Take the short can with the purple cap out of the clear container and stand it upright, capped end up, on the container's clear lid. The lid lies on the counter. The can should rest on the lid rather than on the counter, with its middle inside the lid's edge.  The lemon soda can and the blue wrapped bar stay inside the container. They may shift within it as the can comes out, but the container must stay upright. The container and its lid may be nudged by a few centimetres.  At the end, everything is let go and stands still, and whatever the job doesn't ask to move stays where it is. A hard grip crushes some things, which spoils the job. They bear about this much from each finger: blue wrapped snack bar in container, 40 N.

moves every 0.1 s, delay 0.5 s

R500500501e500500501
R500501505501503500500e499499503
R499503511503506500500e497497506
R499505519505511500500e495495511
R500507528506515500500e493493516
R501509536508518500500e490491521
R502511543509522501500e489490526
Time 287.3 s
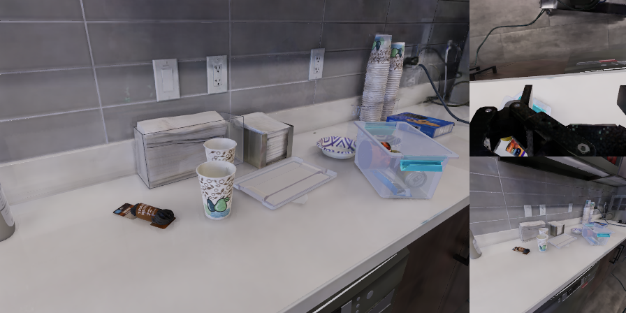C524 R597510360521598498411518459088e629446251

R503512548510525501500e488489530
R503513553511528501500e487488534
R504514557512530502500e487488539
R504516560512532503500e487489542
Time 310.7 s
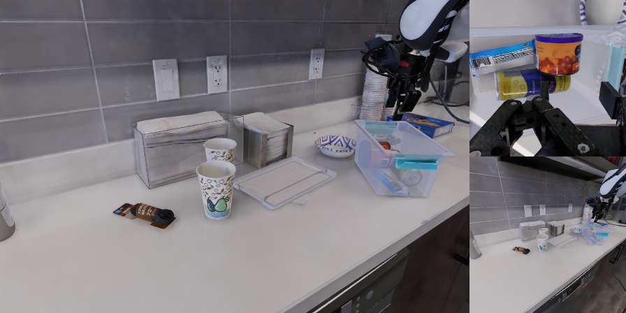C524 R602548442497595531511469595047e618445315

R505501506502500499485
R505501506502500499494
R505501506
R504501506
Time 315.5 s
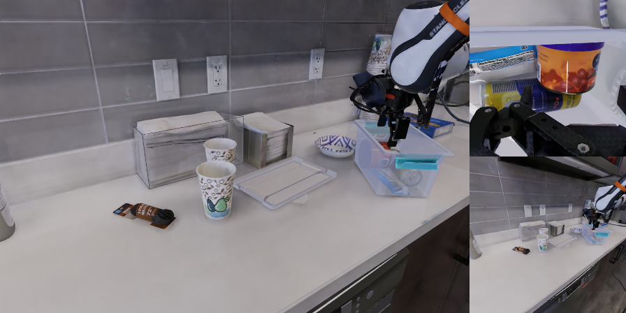C524 R607573450511595531506469595089e617454331

R499522511
R500518508
R500514506497500500500
R500511504497500500500
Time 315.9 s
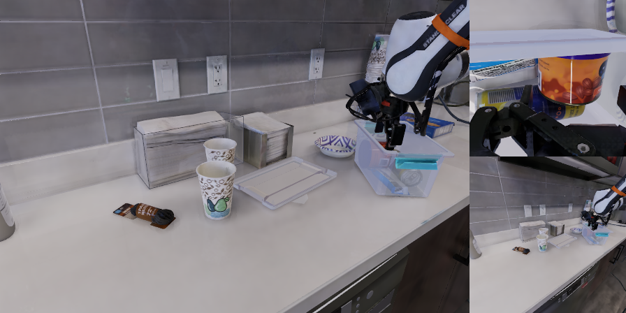C524 R606581452511595528507471595089e617457336

R500510503496500500500
R501510502496500500500
R501509501496500500500
R501508500496500500500
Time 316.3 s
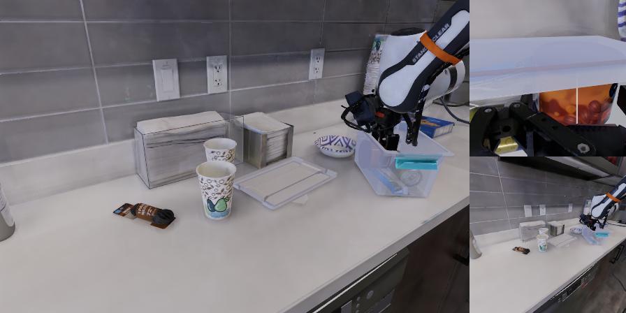C524 R606588454511596526507473596089e617462341

R501508499495499500500
R500507500496499500500
R500506500496499501500
R499504500496499501500
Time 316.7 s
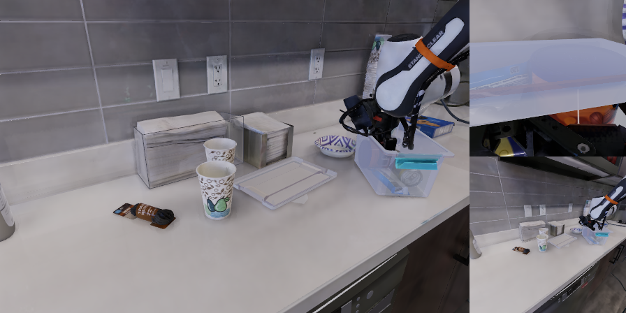C524 R606591456511596525507474596089e617464343

R499503499496499501500
R499503498496499501500
R499503498497499501500
R498503497497499501500
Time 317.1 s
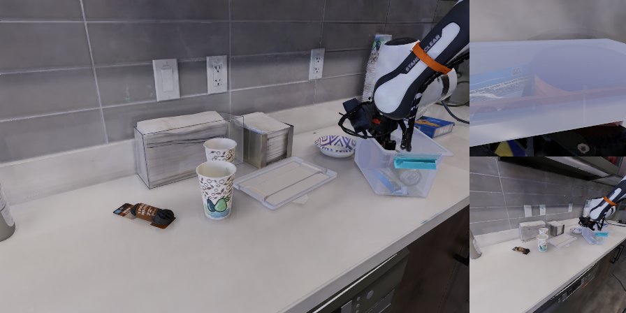C524 R607593456512596524508475597089e617466345

R498503497497499501500
R498502498
R499502498
R499502498499499501460
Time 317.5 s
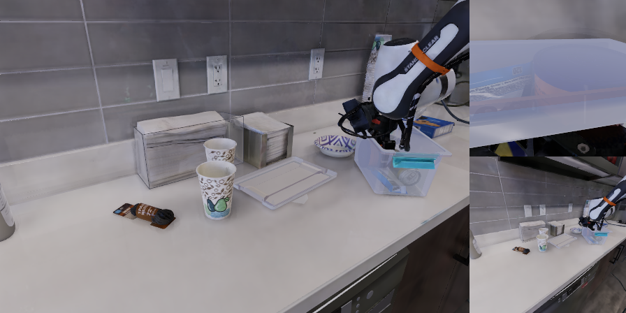C524 R607593456512597523508476597089e617466345

R500502499500499501460
R500502498500500500460
R500502498500500500460
R500502498500500500460
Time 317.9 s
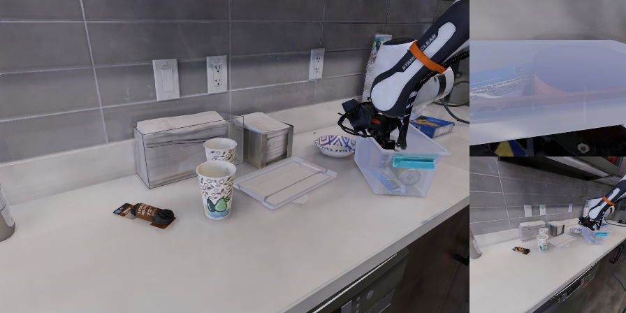C524 R607593456512597521507478597088e617466345

R500502498500500500460
R500502498
R500502498
R500502498
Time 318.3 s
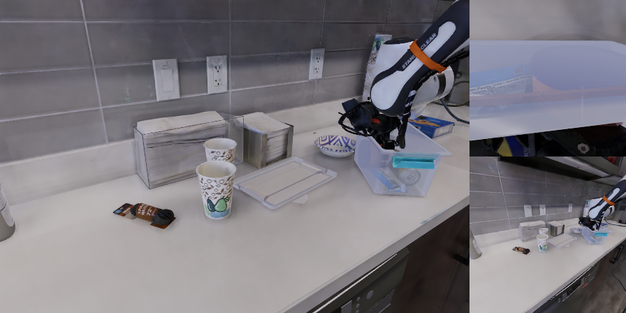C524 R607593456511597521507478597085e617466345

R500502498
R500502498
R500502498
R500502498
R500502498
R500502498
R500502498
R500502498
R500502498
R500499497
R501497497
R501494496
R501492496
R501492496
R501492496
R501492496
R501492496
R501492496
R501492496
R501492496
R501493497
R501494498
R501495501
R501497502
R501498503
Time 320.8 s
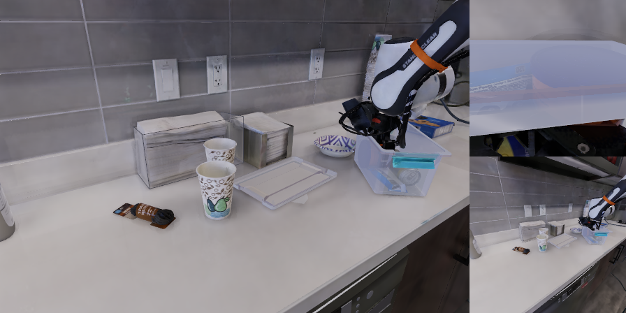C524 R607592455511597520507479598085e617466345

R501500503
R501500503
R500500503
R500500503
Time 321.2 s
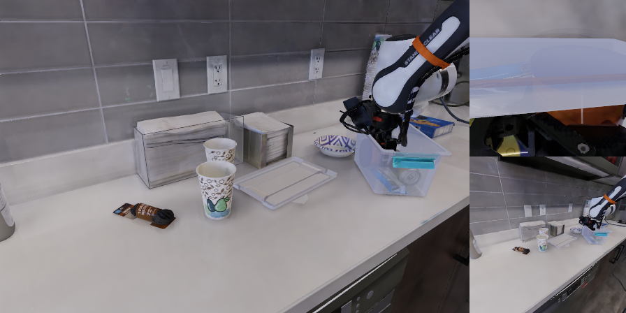C524 R607591454511597520507479598085e617465344

R500500502
R500500502
R500500502
R500500502
R500500503
R500500502
R500501502
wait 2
R500497500
R501494499
R502487496
R503481493
R504473489
R504468484
R505463479
R505460476
R505457473
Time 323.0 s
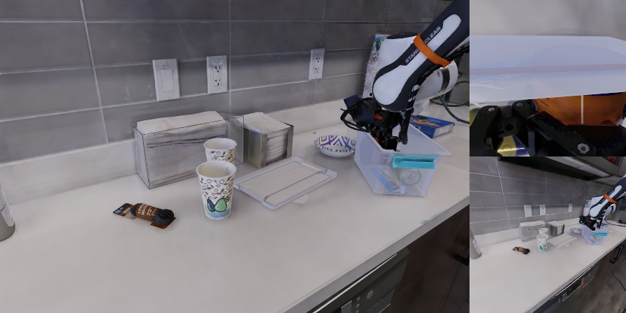C524 R607588456511597522507477597085e618463342

R505455471
R506452470
R506450469
R498447470498500503490
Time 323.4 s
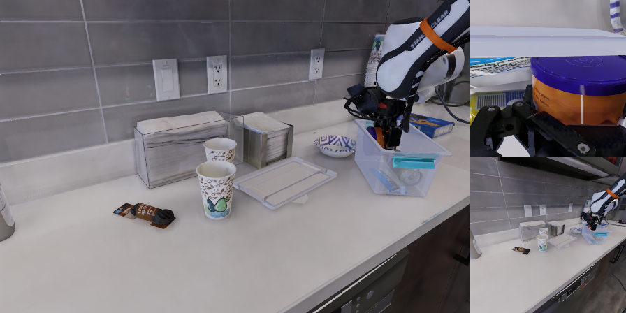C524 R609579455511597522507477597085e618459338

R490445471498500506490
R477452473498499513490
R469459475498498518490
R463473477498498522490
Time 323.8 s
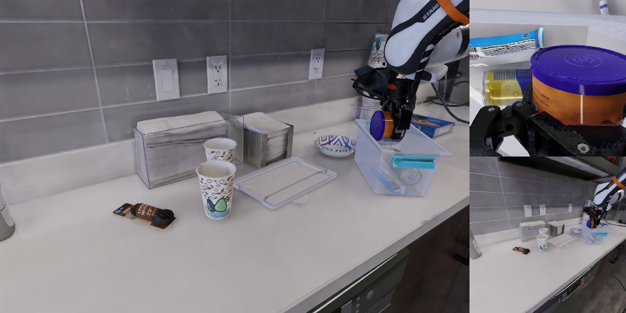C524 R610564449511597522507477597085e619452328

R461483480497498523490
R458493483497499523490
R455498485498499522490
R465501488498500516490
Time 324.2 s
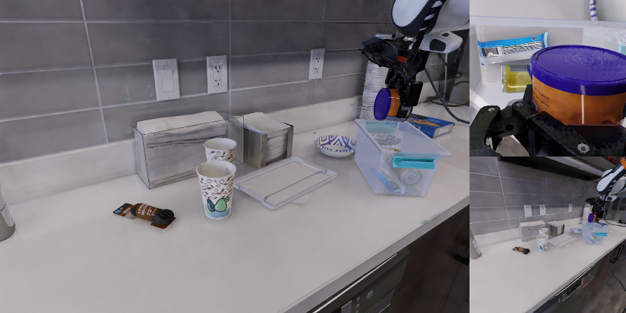C524 R603548445496598521509480597085e619447320

R464502488499500516490
R462503489499501517490
R468503491499502515490
R466505492500503515490
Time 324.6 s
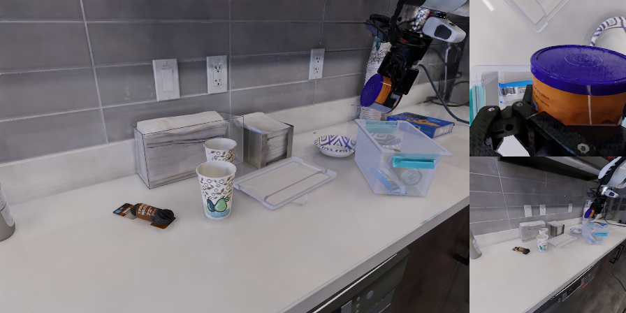C524 R589545441472594519511484598085e619445316

R463507494500504517490
R468508495500503515490
R466511495500504515490
R464512496500505516490
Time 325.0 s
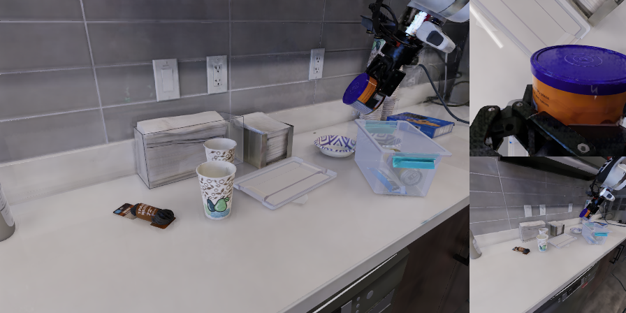C524 R578545439457589518513486598085e619445316

R468512497500505514490
R467514496500507515490
R464516497500508516490
R470515497500508513490
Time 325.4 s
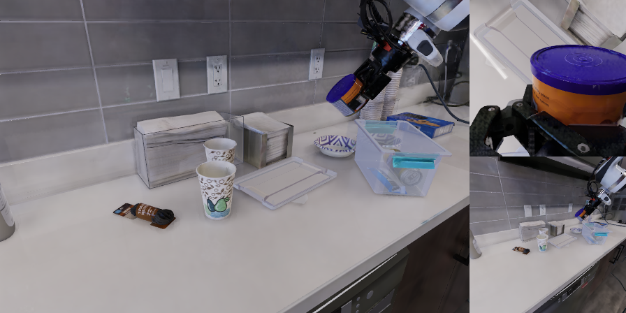C524 R567545437443580519516488598085e618445317

R469519496500509513490
R466521496500510514490
R471520496500509512490
R470525496500511511490
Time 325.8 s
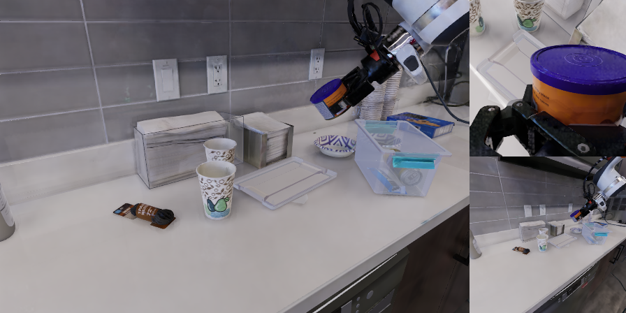C524 R555547436430568523523490597085e617447319

R469528497500514512490
R474526497499513510490
R474533496499514508490
R473537497499516507490
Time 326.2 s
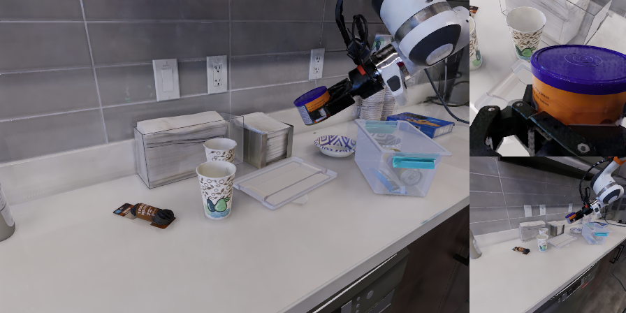C524 R544551435423556530531493595085e616448323

R476534498499514506490
R477539498498514504490
R480541500498514503490
R482542502498515502490
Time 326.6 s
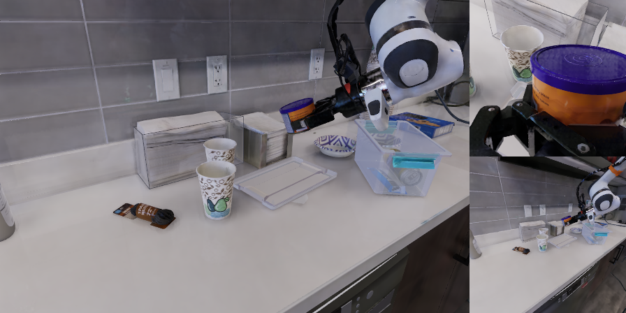C524 R535557434421545541544495590085e615451328

R487534502498510501490
R490531503498507500490
R494526504499505501490
R496524504499505501490
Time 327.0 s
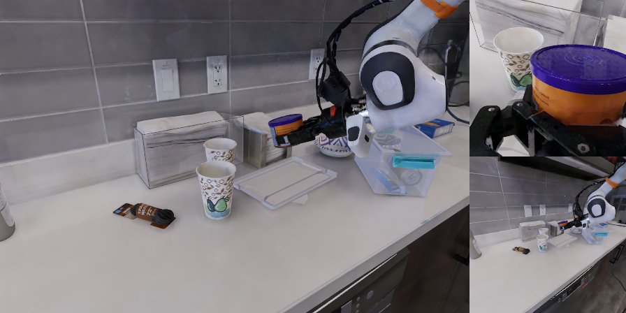C524 R528566433425539554557498582085e613455333

R496523502499504501490
R496521501498503501490
R495518500
R495516500
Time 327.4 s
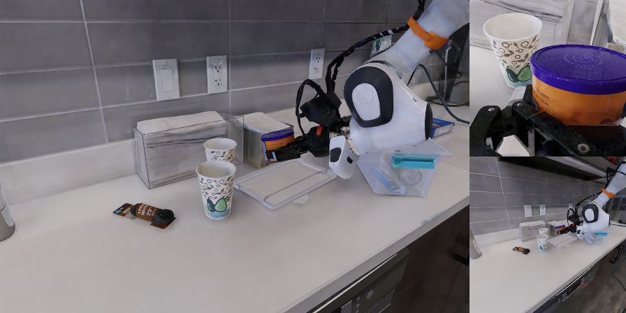C524 R524575433431539560565498576085e610460338

R495515500499502500490
R496516500
R496515499
R496512498
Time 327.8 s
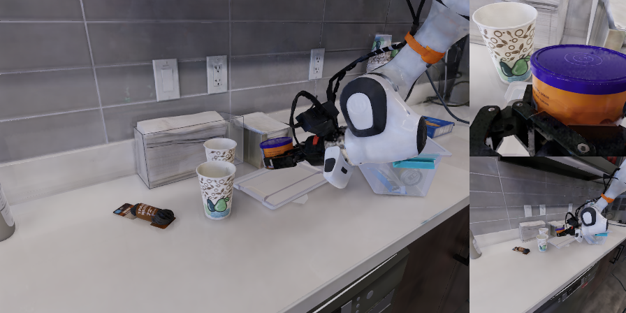C524 R524580433432539562567499574085e609463341

R497509499e491503501
R497507499
R497506499
R497505498498501502490
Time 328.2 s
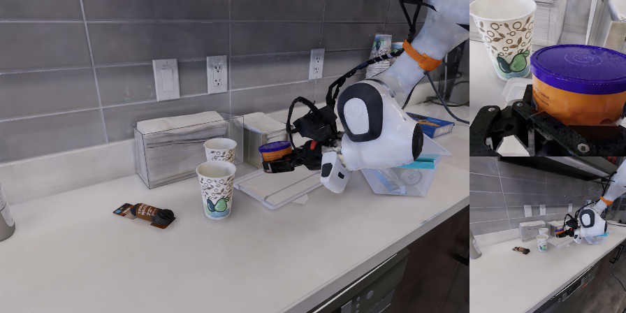C524 R523582433433539563568498573085e608464342

R498504498497501502490
R499503498497501502490
R500502499
hold
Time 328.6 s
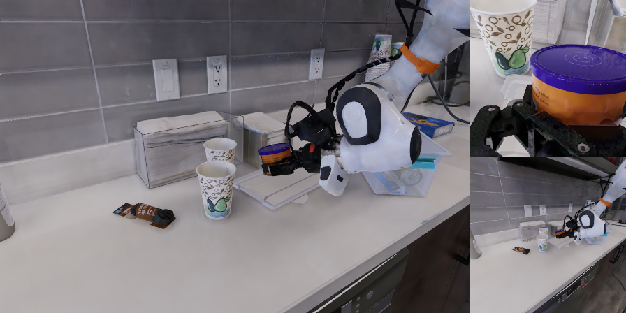C524 R523584434434539564568497573085e607465342

hold
hold
hold
hold
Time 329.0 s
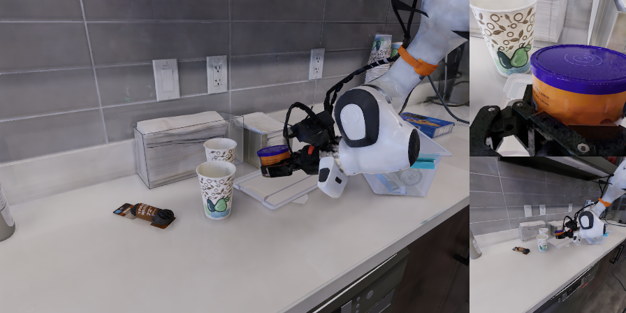C524 R523585433434540563569499573085e606465342

R499504500
R499508500
R499511501501500500490
R499513502
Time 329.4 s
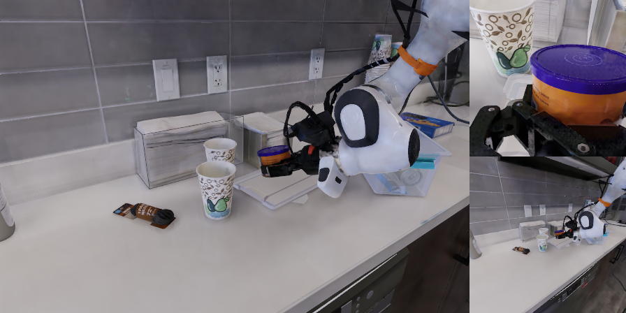C524 R523585433434540563569500572085e605465343

R499514503
R499514504502500500490
R499513503
R500513502
R501513500502499499490
R502513499502499498490
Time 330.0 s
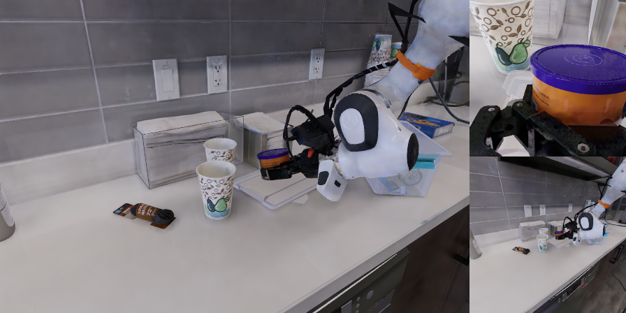C524 R523588433433540563569501572085e605467344

R503512498502499497490
R504516496501499497490
R506520495500499496490
R506520494500499496490
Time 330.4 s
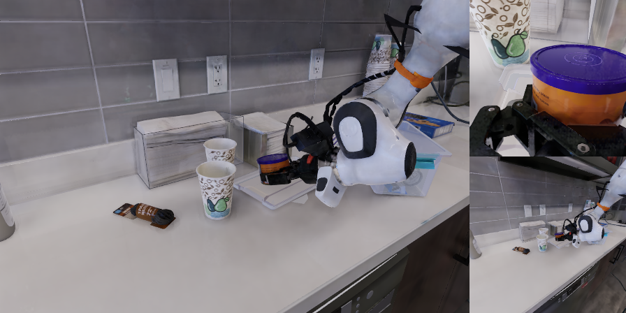C524 R522591434433538564570502572085e605469346

R507523493499499495490
R508527492499499495490
R508527492499499495490
R509531491498499495490
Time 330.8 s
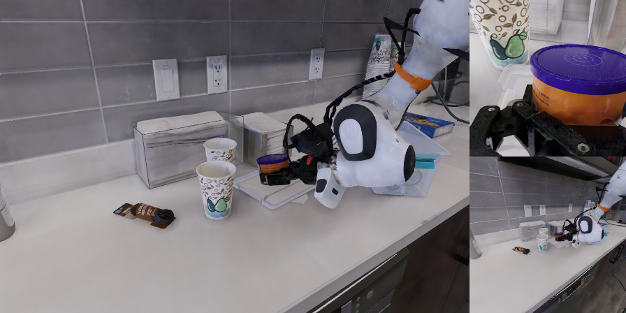C524 R522591434433537564570502572085e605470346

R510534489498499494490
R510534489497499494490
R511538489497499494490
R511541488496499494490
R511543488496499494490e493516511
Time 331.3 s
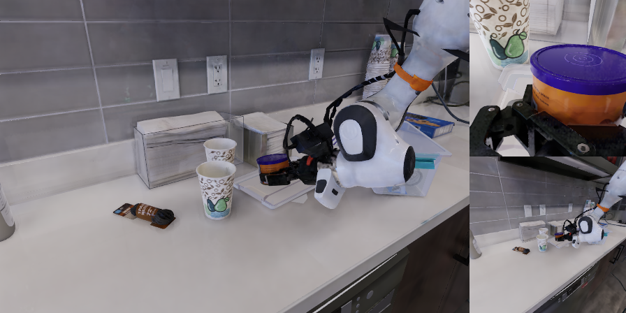C524 R522591434433537564570501572085e605470346

R510546488495499493490e492518511
R509547488495499493490
R508548488494499493490
R500500500500500500490
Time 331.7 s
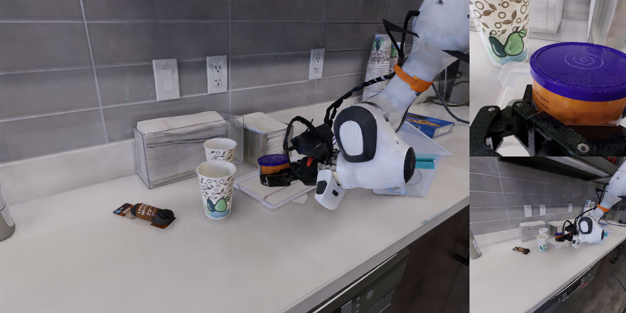C524 R523592434433537564569500572085e604470346

hold
hold
hold
R500501500500500500514
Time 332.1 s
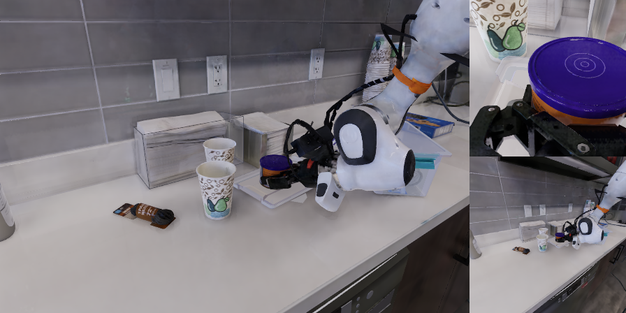C524 R523593435433537564569500572085e603471346

R500501500
R500501500
R500501499
R501501499
R501502499
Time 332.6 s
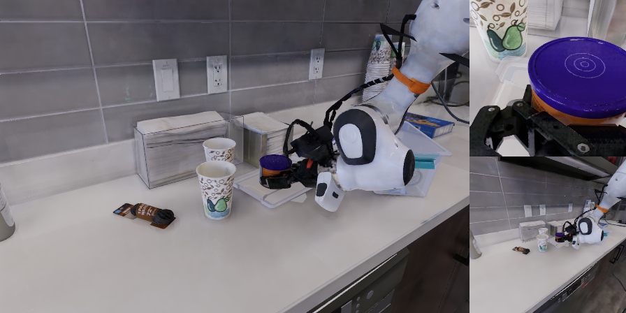C524 R523593435433537564569500572085e603471346

R501502498
R501502498
R501502498
R501502498
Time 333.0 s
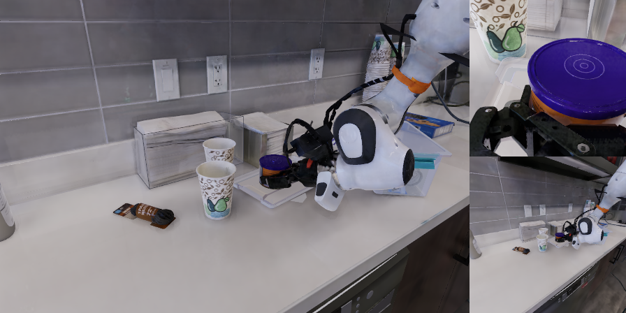C524 R523593435433537565569500572088e603471346

R504499496
R507497493
R514491486
R519486481
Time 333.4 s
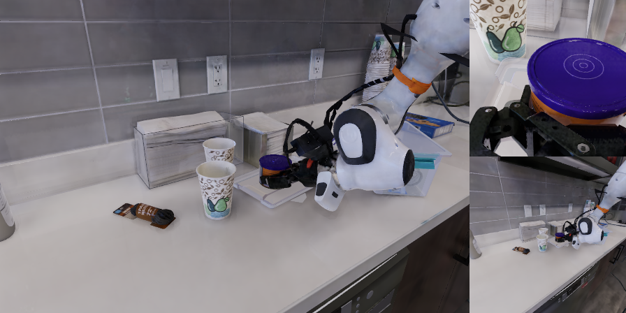C524 R523593435433537565570500572088e604471347

R525472474
R529460470
R528446469
R527436470
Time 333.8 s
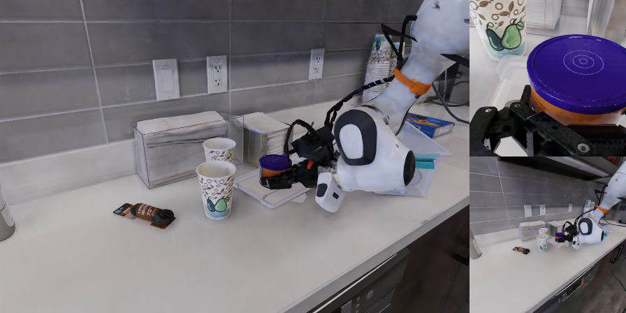C524 R524594434434538564570501572088e604470346

R519447476
R513463481
R508481485
R505492489
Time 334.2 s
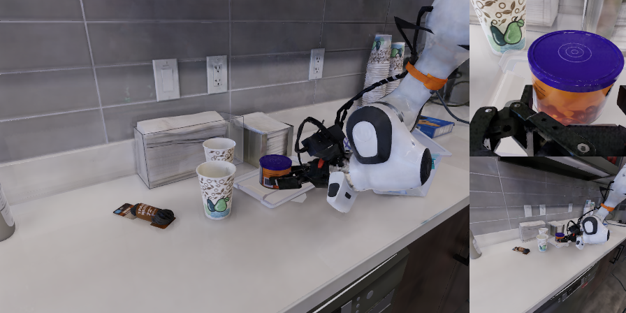C524 R531586428434538565570499571088e608462340

R503497492
R502497495
R502496498
R501496500
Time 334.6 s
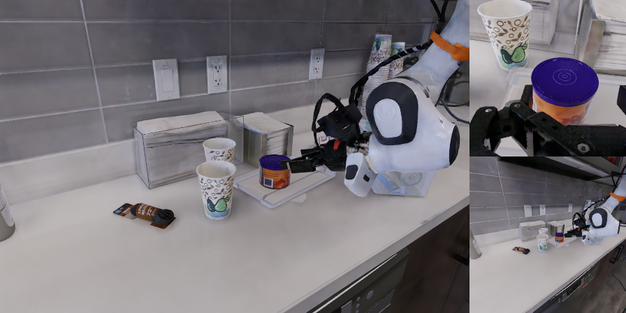C524 R534576425434536566570498572088e610455332

R501497501
hold
hold
hold
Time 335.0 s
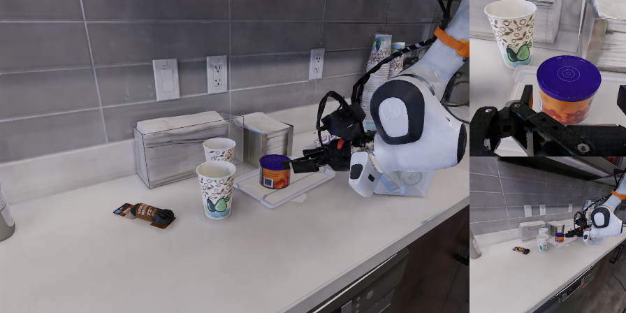C524 R535576423433537564569500572088e610454330

hold
hold
hold
hold
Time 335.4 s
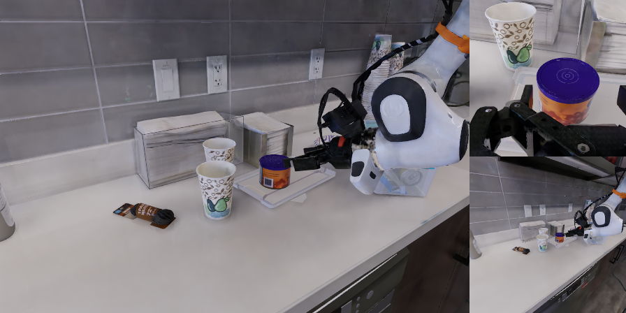C524 R535575423433537564569500572088e610453329

hold
hold
hold
hold
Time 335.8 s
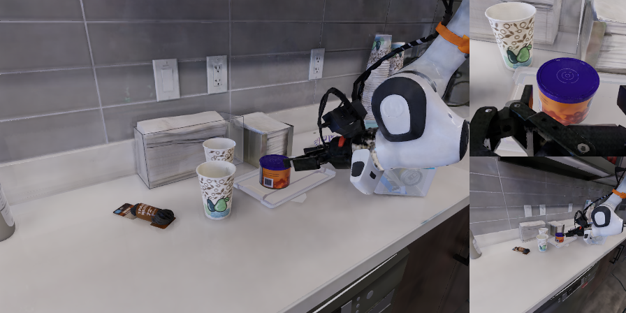C524 R535575423433537564569500572088e610453329

hold
hold
hold
hold
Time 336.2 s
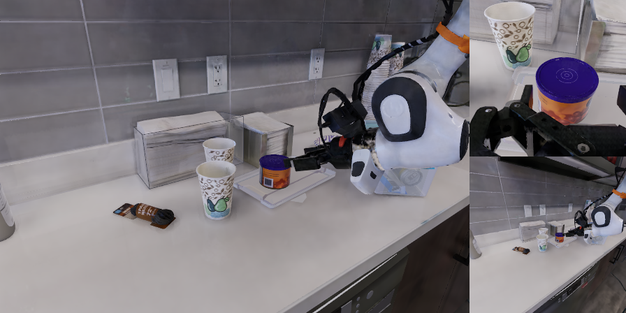C524 R535575423433537564569500572088e610453329

done
